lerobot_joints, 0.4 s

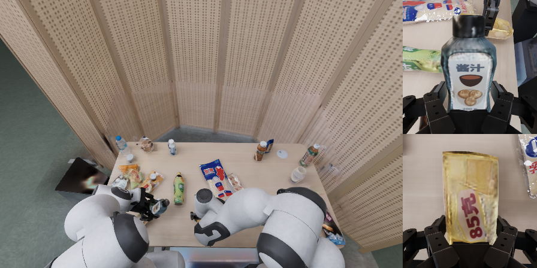R joints 54 7 -4 -155 1 162 2, 261 59 59, 1 0 -100, 5 -100 0, 68. L joints 9 -13 27 -162 -36 122 96, 281 304 142, 6 -66 -75, -99 -16 6, 63. Camera -62 63 1157, 65 2 -76, 2 -100 0
{"right_j1.pos": 54.1, "right_j2.pos": 6.7, "right_j3.pos": -4.2, "right_j4.pos": -155.5, "right_j5.pos": 1.0, "right_j6.pos": 162.4, "right_j7.pos": 1.6, "right_grip.pos": 80, "left_j1.pos": 9.1, "left_j2.pos": -13.2, "left_j3.pos": 27.2, "left_j4.pos": -162.4, "left_j5.pos": -35.8, "left_j6.pos": 122.0, "left_j7.pos": 96.2, "left_grip.pos": 74}

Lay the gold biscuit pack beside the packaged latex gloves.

{"right_j1.pos": 54.7, "right_j2.pos": 14.4, "right_j3.pos": -2.7, "right_j4.pos": -152.7, "right_j5.pos": 2.2, "right_j6.pos": 167.1, "right_j7.pos": 3.4, "right_grip.pos": 80, "left_j1.pos": 5.4, "left_j2.pos": -4.4, "left_j3.pos": 28.8, "left_j4.pos": -160.0, "left_j5.pos": -43.7, "left_j6.pos": 116.7, "left_j7.pos": 110.8, "left_grip.pos": 29}
